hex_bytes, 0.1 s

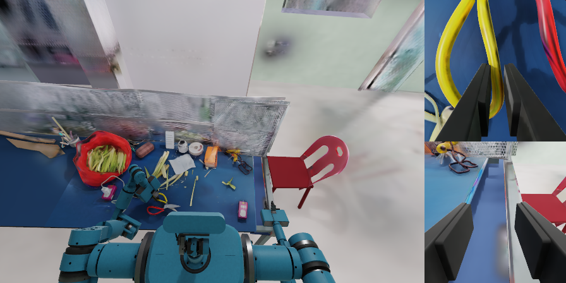R 397 1157 489, 2 37 93, 100 -2 -1, 34. L -326 1174 519, 26 96 -13, -48 1 -87, 11. Camera 1235, 2 76 65, 100 -3 0

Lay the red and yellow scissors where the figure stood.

8008008008008008008547F080A826800800800F16
